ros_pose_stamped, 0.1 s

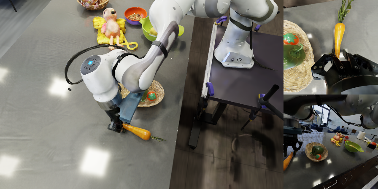R 630 -402 22, 3 27 -96, 99 -11 0, 42. Camera 987 -238 805, -55 -15 -82, -27 96 1
pose: {position: {x: 0.6301, y: -0.4017, z: 0.0215}, orientation: {x: -0.737, y: -0.662, z: -0.103, w: 0.090}}
gripper: {position: 0.0421}

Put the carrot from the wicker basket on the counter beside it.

pose: {position: {x: 0.6290, y: -0.4012, z: 0.0215}, orientation: {x: -0.736, y: -0.662, z: -0.105, w: 0.094}}
gripper: {position: 0.0483}
